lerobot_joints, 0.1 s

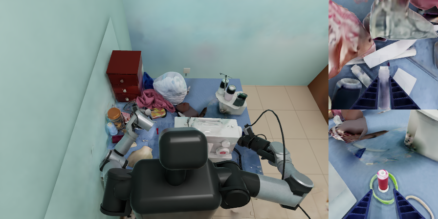R joints 20 -77 3 -88 21 -36 -12, 363 -440 64, 74 46 -49, 52 -85 0, 35. L joints -42 25 -24 -97 12 97 36, 492 189 37, 48 18 -86, 32 -95 -2, 17. Camera -159 40 1179, 55 -2 -83, -6 -100 -1
{"right_j1.pos": 20.4, "right_j2.pos": -77.0, "right_j3.pos": 2.6, "right_j4.pos": -87.5, "right_j5.pos": 20.6, "right_j6.pos": -35.9, "right_j7.pos": -12.0, "right_grip.pos": 34, "left_j1.pos": -41.6, "left_j2.pos": 24.8, "left_j3.pos": -24.1, "left_j4.pos": -96.6, "left_j5.pos": 11.8, "left_j6.pos": 97.2, "left_j7.pos": 35.8, "left_grip.pos": 16}

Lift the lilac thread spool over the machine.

{"right_j1.pos": 20.4, "right_j2.pos": -77.0, "right_j3.pos": 2.4, "right_j4.pos": -87.6, "right_j5.pos": 20.5, "right_j6.pos": -36.0, "right_j7.pos": -12.0, "right_grip.pos": 35, "left_j1.pos": -41.9, "left_j2.pos": 25.2, "left_j3.pos": -24.6, "left_j4.pos": -96.7, "left_j5.pos": 12.1, "left_j6.pos": 97.0, "left_j7.pos": 35.4, "left_grip.pos": 0}
